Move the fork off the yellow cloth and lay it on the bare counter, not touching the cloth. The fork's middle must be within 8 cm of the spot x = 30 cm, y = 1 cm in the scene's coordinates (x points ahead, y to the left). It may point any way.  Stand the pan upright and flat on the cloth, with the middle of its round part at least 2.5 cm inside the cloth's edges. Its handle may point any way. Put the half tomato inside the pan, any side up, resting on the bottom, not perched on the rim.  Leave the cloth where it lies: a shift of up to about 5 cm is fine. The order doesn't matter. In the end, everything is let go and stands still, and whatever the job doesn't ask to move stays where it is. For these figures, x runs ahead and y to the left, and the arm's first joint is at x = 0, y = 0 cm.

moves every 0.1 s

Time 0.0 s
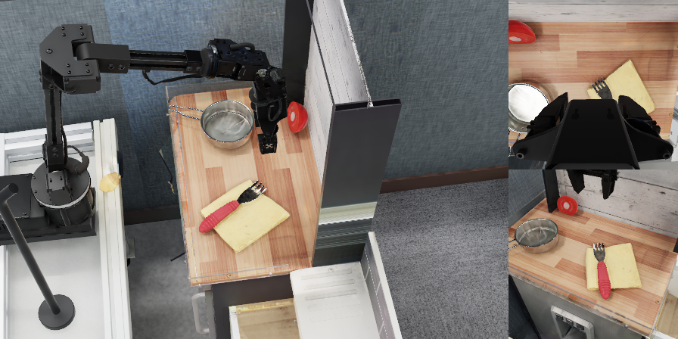C556 R507760439508600495487506599051

R494507494500495501489
R488513490500490501489
R478525479500482503493
R473529473501474503500
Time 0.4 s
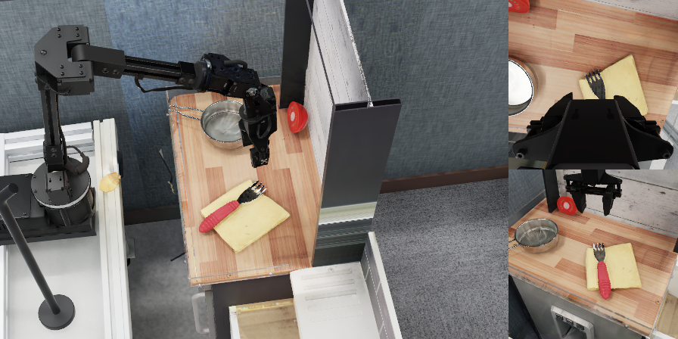C556 R502766435506600495469507595041

R470531469502473504500
R470531469502473504500
R476525475502481503500
R481520480501490502500
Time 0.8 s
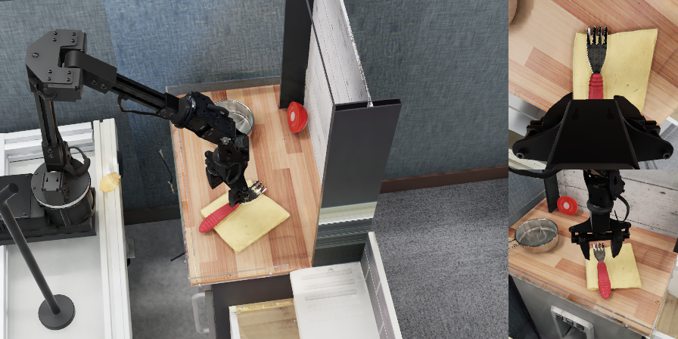C556 R490780423500600498433501574041

R492509490501496499500
R497503496
hold
R501499502
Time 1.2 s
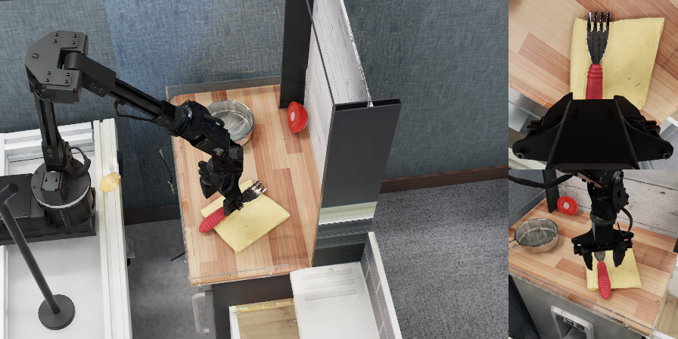C556 R488782421499600498431501572041

R501499502
R502499501
hold
hold
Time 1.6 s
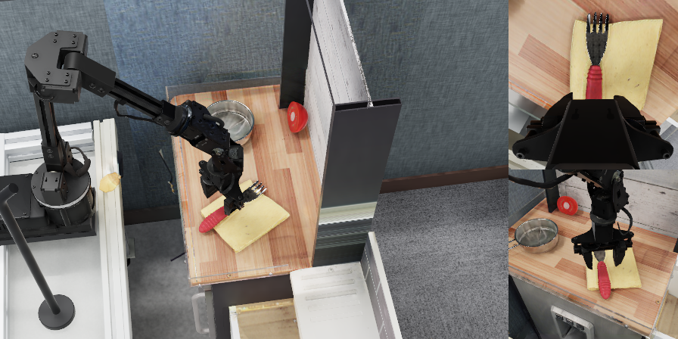C556 R489782421500600499431501573041

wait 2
R500508500
R500516501
R499523500
R498527500
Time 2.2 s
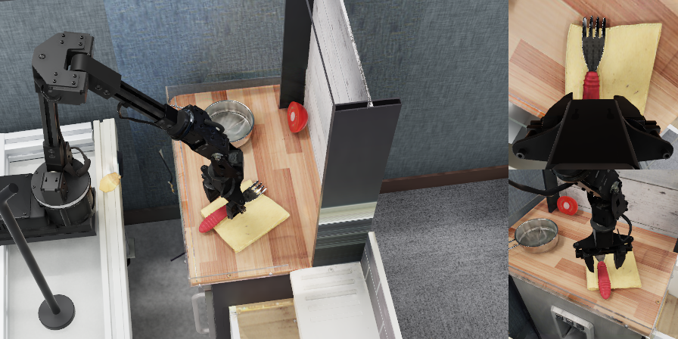C556 R490786421504600499432503573041

R497523500
R497517500
R498509501500500502460
R498505501500500502460
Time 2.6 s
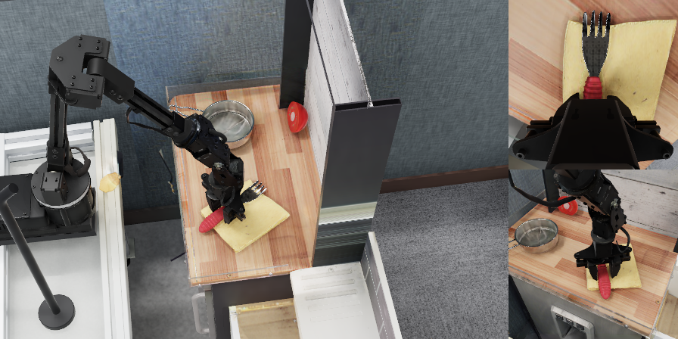C556 R489791421503600499431503573024

R498503500500500502474
R499502500500500501481
R499502500500500501481
R499502500500500501481
R499492500
R499482500
R500476500
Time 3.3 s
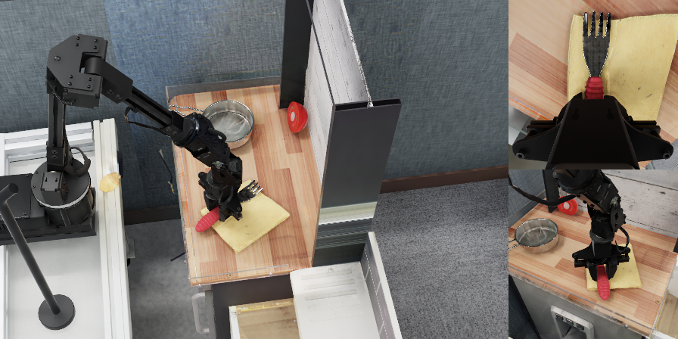C556 R488790421499600499431500573020

R502473500
R504481500
R504490500
R503495500
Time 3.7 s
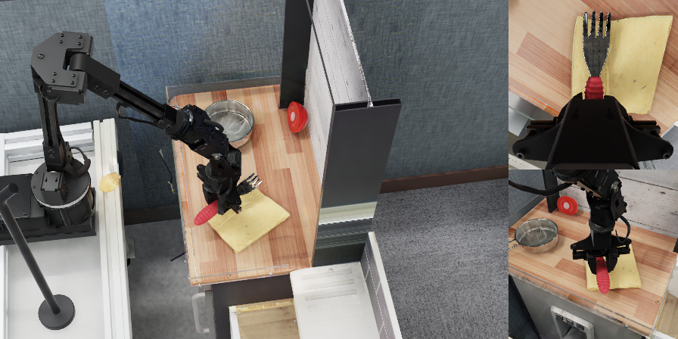C556 R487785421499600499431500573020

R503496499
R502496500
R502496500
R502497500
R502498500
hold
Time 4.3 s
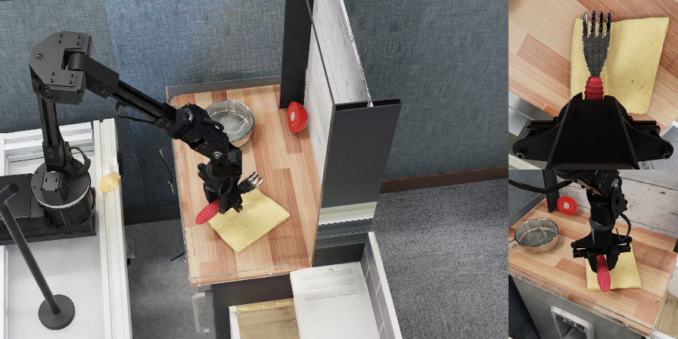C556 R488784421500600499431500573020

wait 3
R499499511500501500490
R496500522500502500490
R493502538500504500490
R491504551500504500490
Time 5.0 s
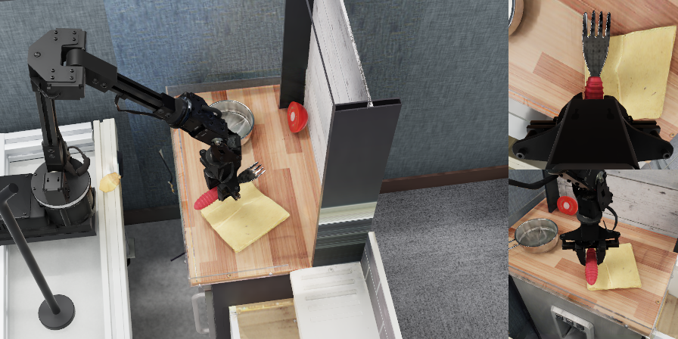C556 R487783430500600500439500579020

R492515542500501500490
R493528529500498500490
R495529513
R494525504499499503490
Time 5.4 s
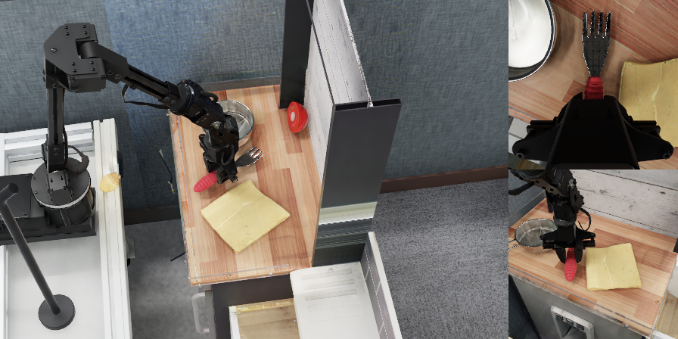C556 R487790440502600501439501579020

R496514501
R496507500
R497504500
R497504500
R498503501
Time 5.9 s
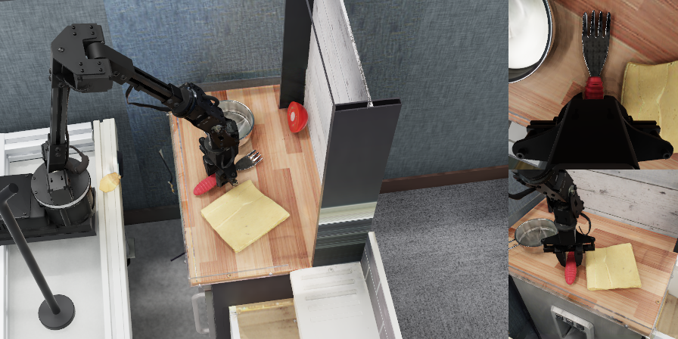C556 R487792440501600500439501579020

R498503501
R498503500
R499502500
hold
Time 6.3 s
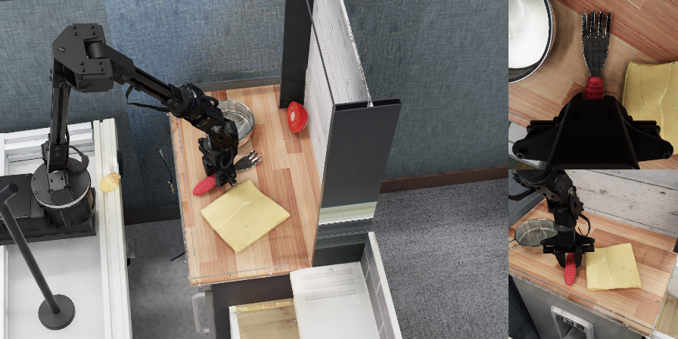C556 R486792440501600500439501579020

hold
R499501500499500500514
R499500500500500500513
R499494500500500500510
R500487500
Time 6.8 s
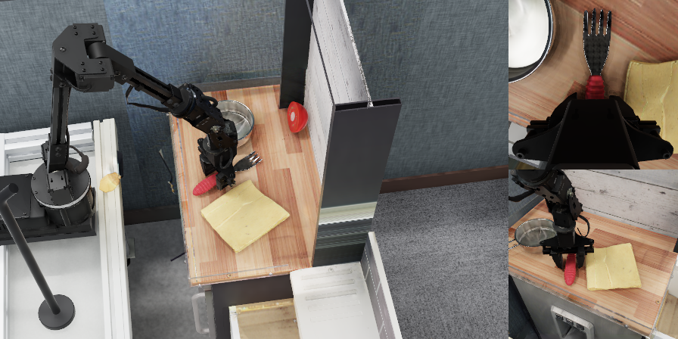C556 R486792440501600500439501580032

R501474502
R501463504
R502469525500502498500
R504480545501505497500
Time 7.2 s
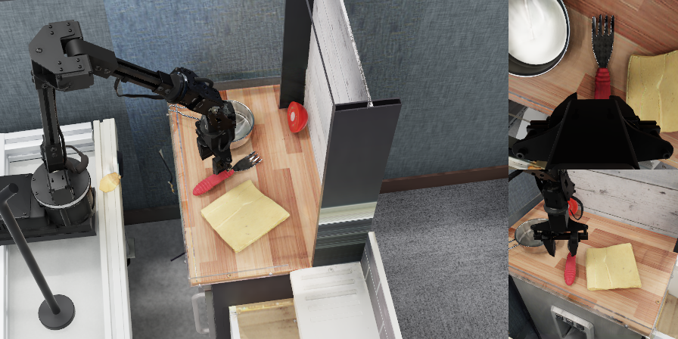C556 R485783445500600500444500583032

R500490557500503499500
R498495559500504499500
R497499558500504500500
R496499556499504500500
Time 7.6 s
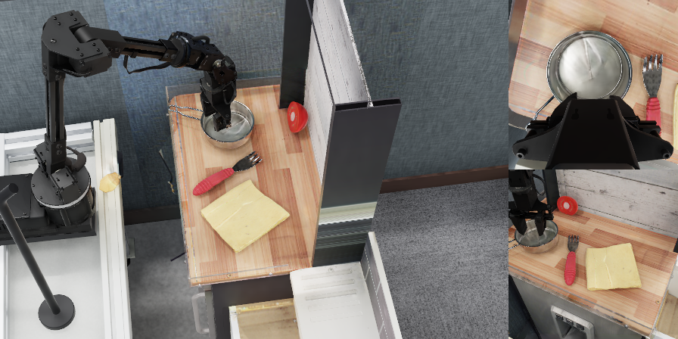C556 R485781466501600500452500588032

R497499545499502500500
R497499536500500500500
R499499519
R500498507
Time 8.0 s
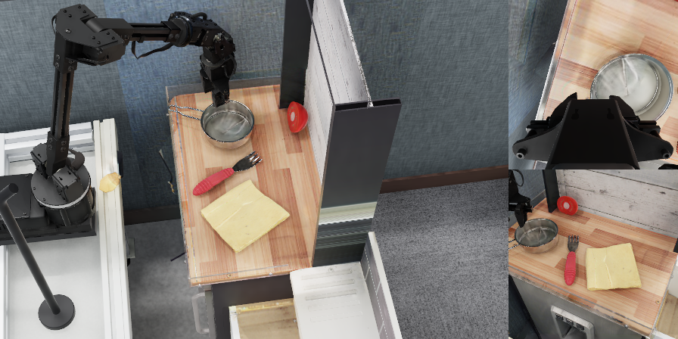C556 R484781477501600500453500588032

R501498501
R501497500
R501497501
R501497501
R502498500
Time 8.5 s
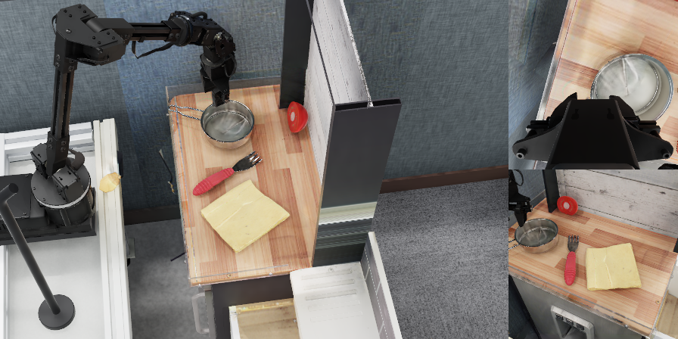C556 R484781478501600500453500589032

R501498500
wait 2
R501507500
R500516500
R500524499
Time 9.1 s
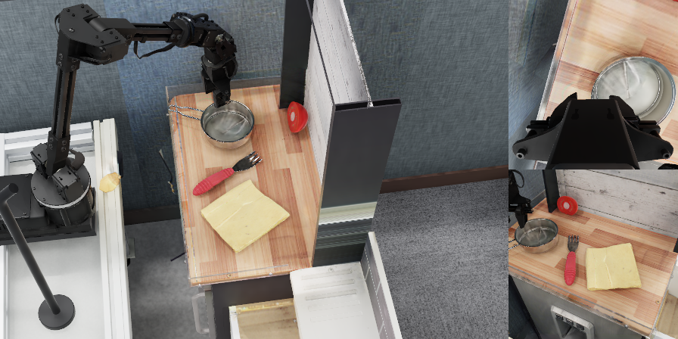C556 R485783478501600501454500589032

R499526499
R498523498
R498518497
R499511498499500500469
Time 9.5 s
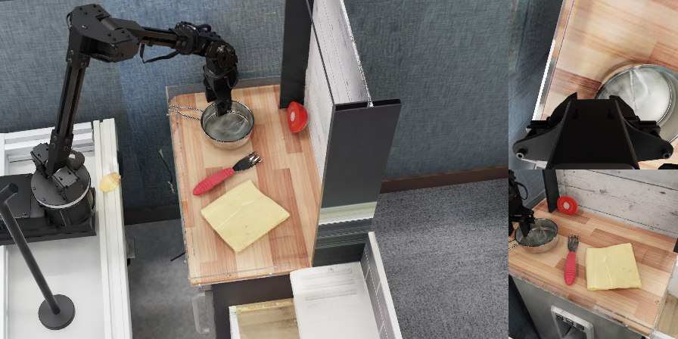C556 R485790479501600500454500589025

R499506498499500500469
R499504498500500500482
R498503498500500500494
R498503499500499500494
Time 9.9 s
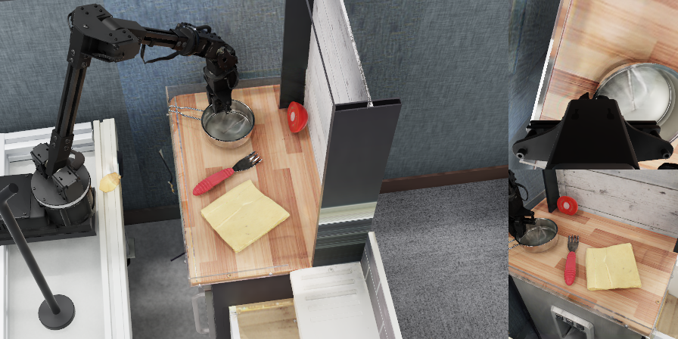C556 R485791478501600500454501589007

R499503499500499500494
R498491498
R499478499
R499469499
R501465501
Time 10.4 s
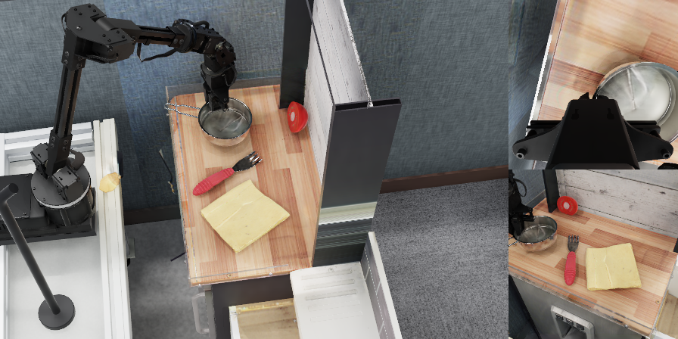C556 R484787477499600498454502589007

R501476501
R502487503
R502494502
R502494502
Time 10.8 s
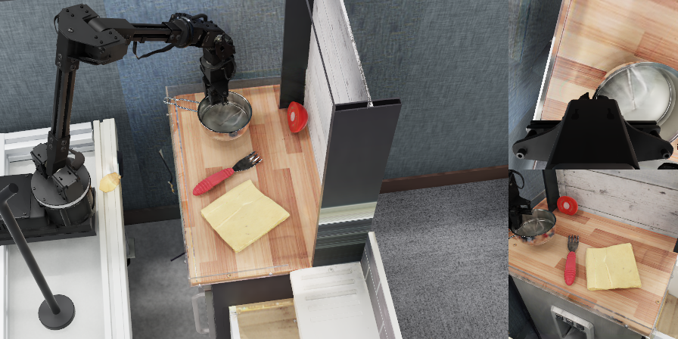C556 R484782477500600498454501589007

R501494502
R501495502
R501497501
R501498501
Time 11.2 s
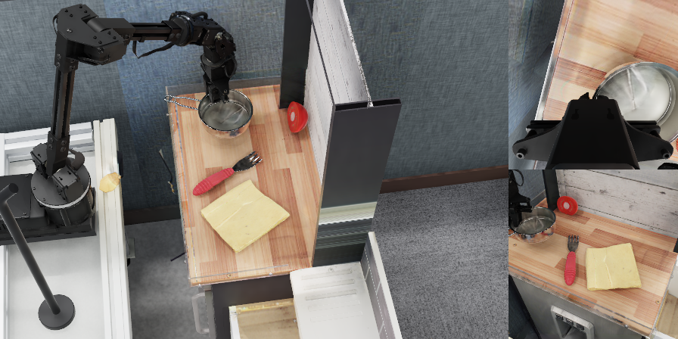C556 R484781477500600499454501589007

hold
hold
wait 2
R504500488500503500494
R507501475500506500494
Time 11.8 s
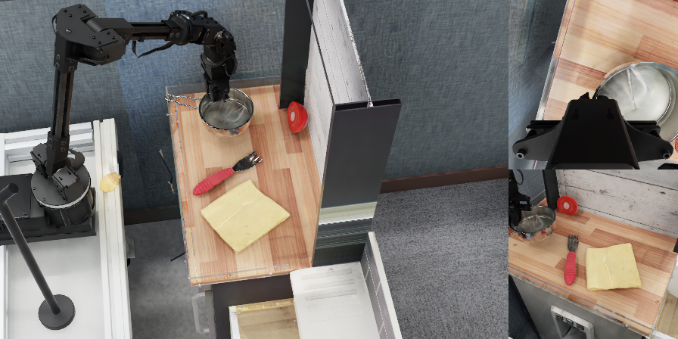C556 R484781477501600499454501589007

R513501457500513500494
R517502443500519501494
R521501437500523500494
R521501436500525500494
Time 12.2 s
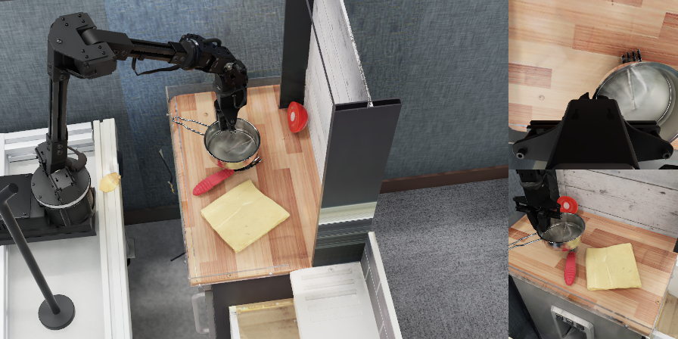C556 R490780458499600498474502597007

R520502436500524500494
R520503435500523500494
R515517448500518500494
R509531462500514500494
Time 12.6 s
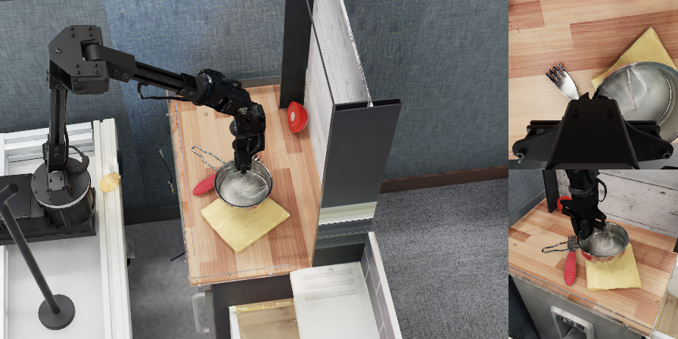C556 R497780439502600499498501600007

R502531480500507501494
R497528490500503503494
R497516496
R497508497
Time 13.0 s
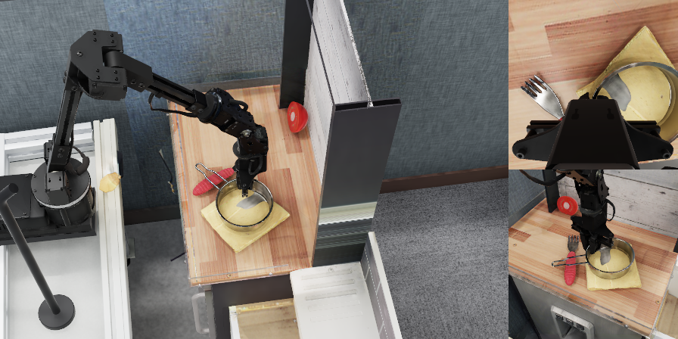C556 R498789435501600499502501600007

R498505497
R497505497
R498504497
R497503498
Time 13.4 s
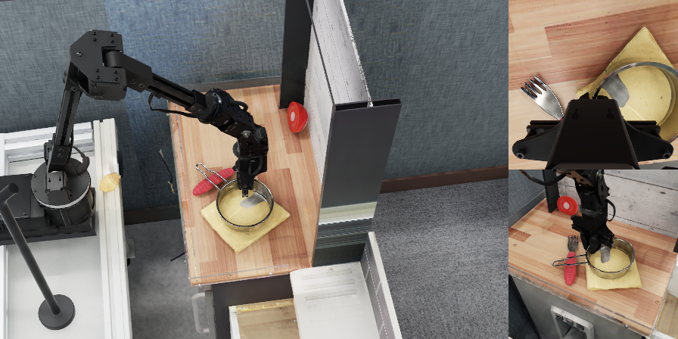C556 R499789435501600499502501600007

R498503498
R498502498
R498502499
R499502499
R499502500
R499501499
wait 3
R499501500499500500520
R499501500500500500520
R500493500500500500516
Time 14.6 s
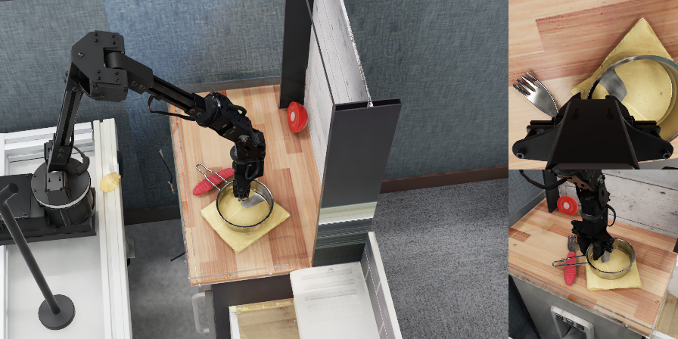C556 R497791434499600499504501600024

R504483502
R508474511501500496500
R512467521502501494500
R521477540507504485474
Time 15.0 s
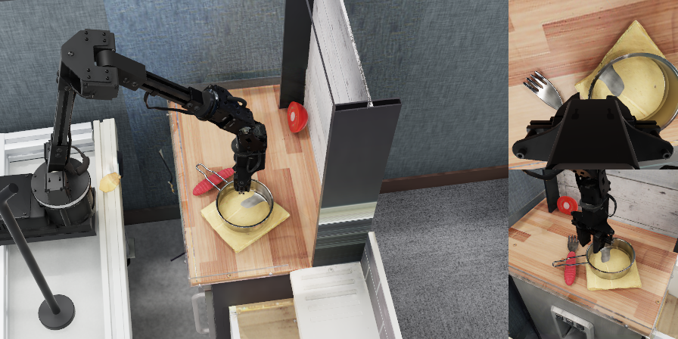C556 R497786434499600499506501600026

R525490554512506478474
R524500563514506476487
R522503562514506478500
R520511548511503485500
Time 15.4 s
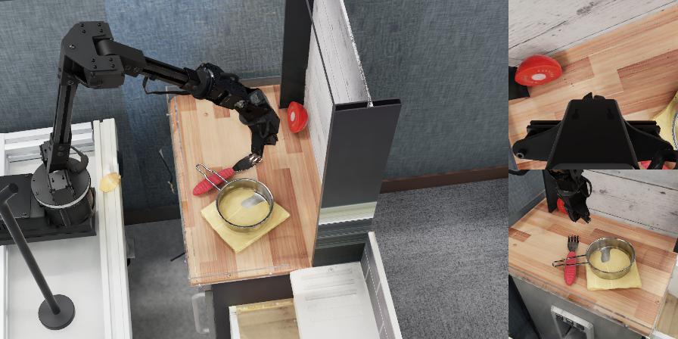C556 R509783454533593515517478596000

R519518533506500491500
R517516517503500496500
R514510510
R508502508
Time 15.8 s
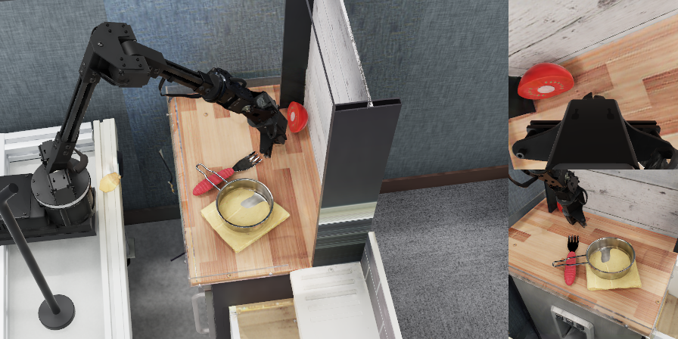C556 R514792460537591519518473595000

R506497507501498498500
R505494507501498497500
R504493507501499497500
R504494506
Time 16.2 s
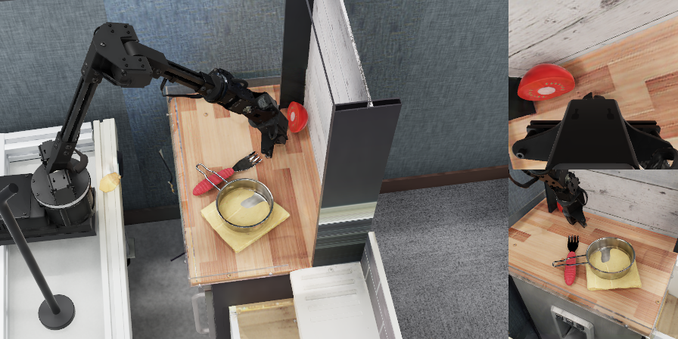C556 R514792461538591519517473595000

R503495506
R504495505
R503496504
R500498503
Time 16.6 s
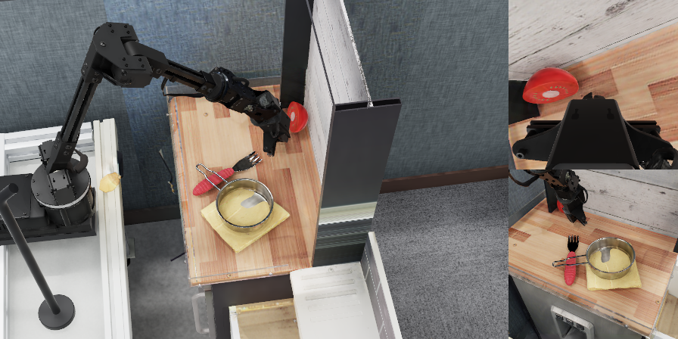C556 R515791461539590520517472594000

hold
hold
hold
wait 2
R506500501
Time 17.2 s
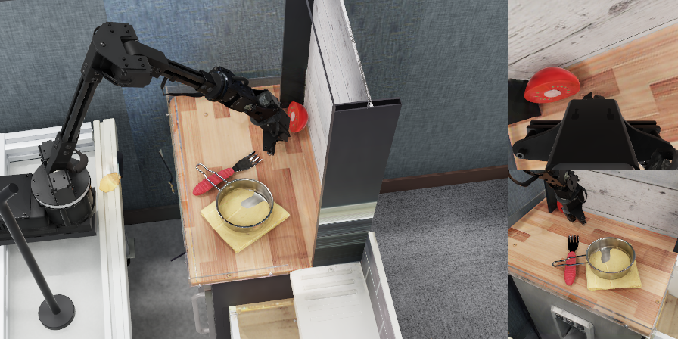C556 R516791462539590520517472594000

R512501503
R516501503498496499500
R513504500496492500500
R507504498497494501500
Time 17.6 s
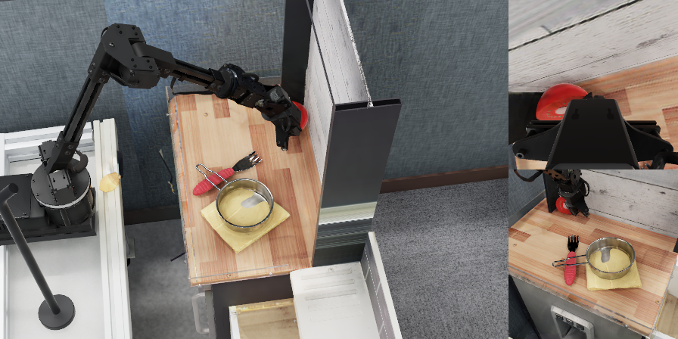C556 R521790464541589521509473596000

R502503497
R500502498
R500501498
R499501498
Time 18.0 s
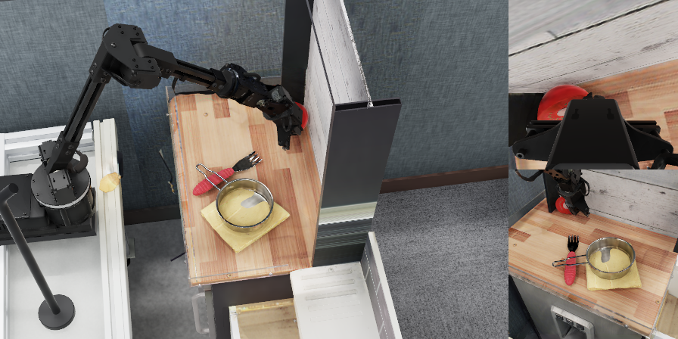C556 R521790464541589521508474596000

R500502498
R501501498
hold
hold
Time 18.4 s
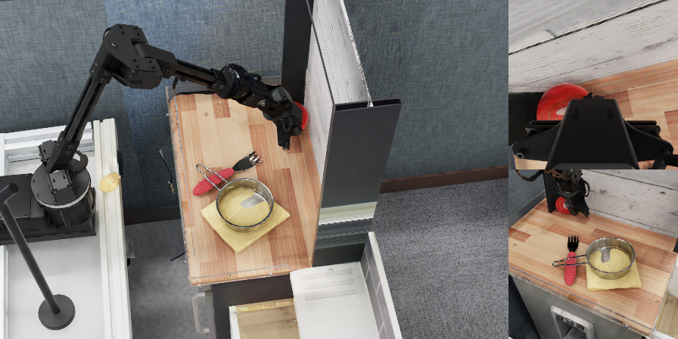C556 R521790464540589521508474596000

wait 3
R506500499497495499500
R513500498495490497500
R510501499497493498500
R503501499
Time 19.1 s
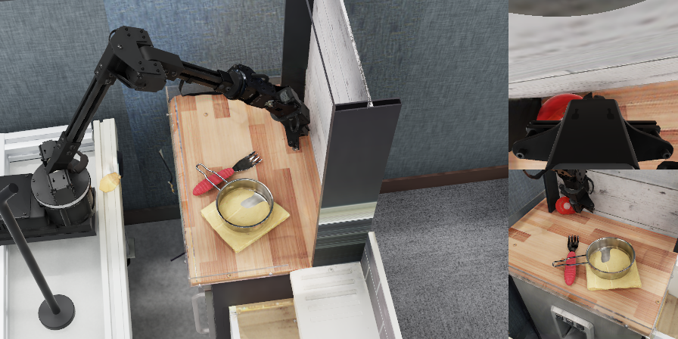C556 R524790464540589521498478598000

R494497498
R488491498
R478484503497489497540
R471477509495479495540
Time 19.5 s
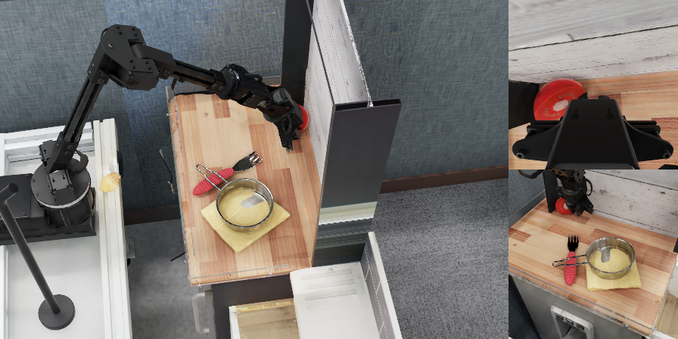C556 R520788462539590521490482598019

R474476516495478494540
R478479520496480493522
R485489515498486496508
R491497508499494499500
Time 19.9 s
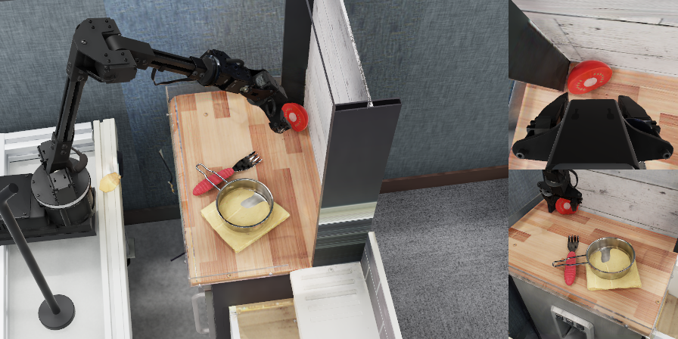C556 R514782467540588526468487594050

R496499503
R497500501
R497500502
R497499502
R497500501
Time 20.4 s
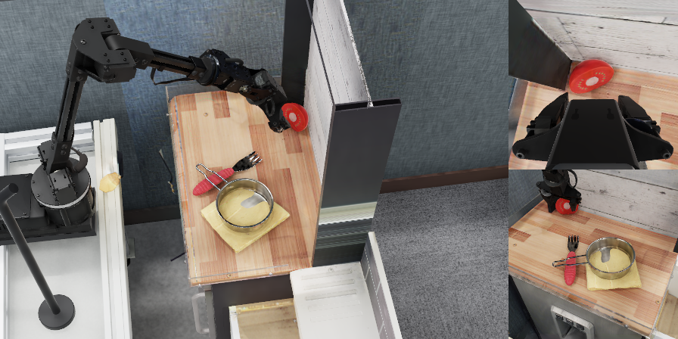C556 R513781467539588526467487594050

R498500501
hold
hold
hold
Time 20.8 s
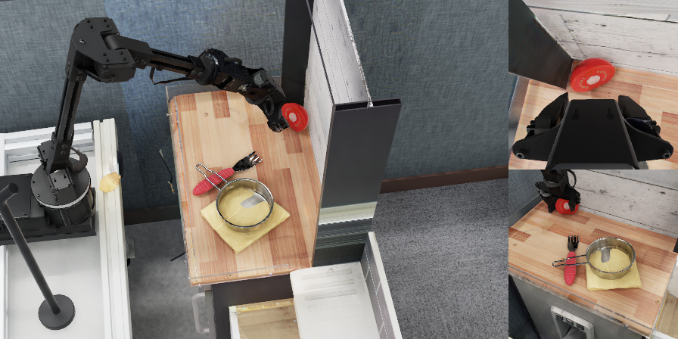C556 R513781468539588526467487594050

hold
R502505504498495499500
R504511509495490498500
R506517511493489497500
R507521511493491497500
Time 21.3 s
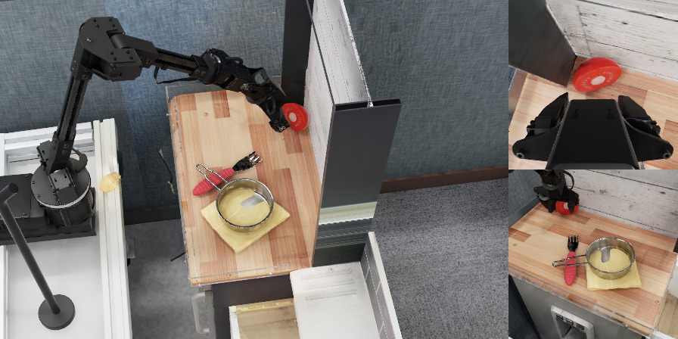C556 R513785469538589523457495590050

R508520509496495498500
R509518508
R508513505
R506508504
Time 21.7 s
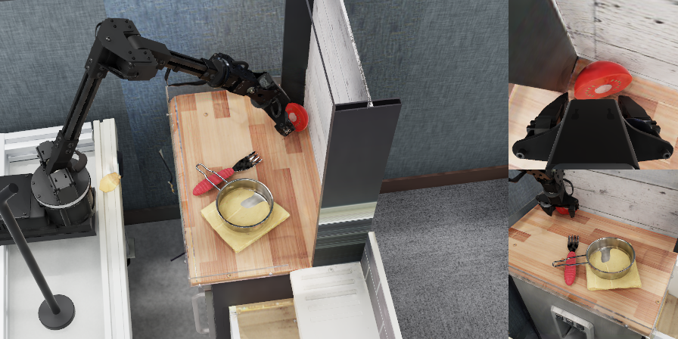C556 R515791471538590522454497589050

R506502496501501499500
R506499489501502499500
R504499485500505499500
R501499485500507499500
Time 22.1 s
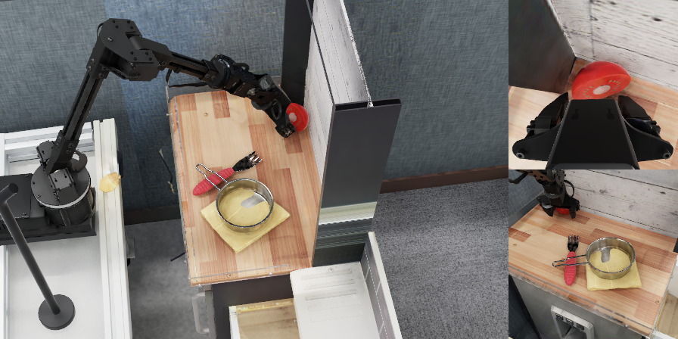C556 R515792470539590522456497590050

R498500482500508499500
R498499482500508499500
R498500483500507499500
R498500485501507500500
